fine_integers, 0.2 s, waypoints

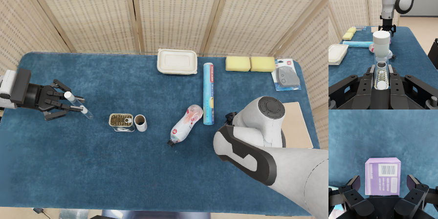R 507 -235 54, 0 1 -100, -94 -34 0, 85. L 470 316 262, 12 -90 -43, -99 -14 1, 21. Camera 280 14 868, 34 4 -94, 16 -99 1
50713,-23465,5367,-25707,17970,79,8477,46961,31649,26181,16511,-14312,10383,2060

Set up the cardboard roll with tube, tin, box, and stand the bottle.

50963,-23505,2922,-25683,18133,-11,4463,46970,31618,26173,16422,-14231,10518,0
